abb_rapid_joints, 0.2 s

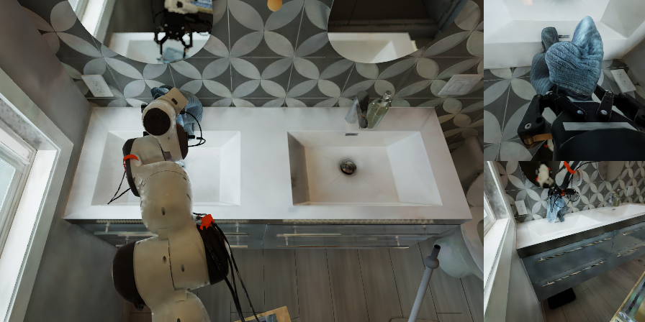R joints -11 27 9 -100 -8 172 16, 825 -38 191, 70 -3 -71, 18 97 14, 83. Camera 86 -133 1098, 44 -11 -89, -25 -97 0
MoveAbsJ [-10.9,26.8,8.5,-99.6,-7.9,171.7,16.3], vmax, fine, tool0;
g_MoveTo 82.7;

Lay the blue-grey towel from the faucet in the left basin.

MoveAbsJ [-9.9,29.1,7.4,-97.3,-8.4,173.1,17.3], vmax, fine, tool0;
g_MoveTo 42.5;
